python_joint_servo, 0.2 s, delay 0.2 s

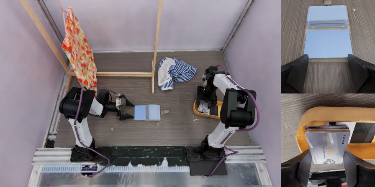R joints -6 99 64 -54 1 5, 263 -331 56, 1 -3 -100, -19 -98 2, 54. L joints -13 109 27 42 73 40, 249 86 29, 0 -98 -19, -100 0 0, 71. Camera -169 20 968, 50 1 -87, -1 -100 -2
right.servo_j([-0.104, 1.732, 1.118, -0.945, 0.026, 0.089])
right.gripper.move(0.054)
left.servo_j([-0.231, 1.909, 0.474, 0.725, 1.271, 0.699])
left.gripper.move(0.071)

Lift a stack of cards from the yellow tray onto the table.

right.servo_j([0.121, 1.641, 1.120, -1.052, 0.018, 0.158])
right.gripper.move(0.042)
left.gripper.move(0.070)
